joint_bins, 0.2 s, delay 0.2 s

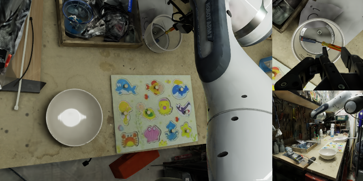R joints -8 52 -25 -57 21 111 106, 739 -299 109, 8 -2 -100, 69 -72 7, 31. Camera 444 203 715, 13 -48 -87, -6 -88 48

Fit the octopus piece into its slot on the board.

113 131 128 128 142 136 140 127
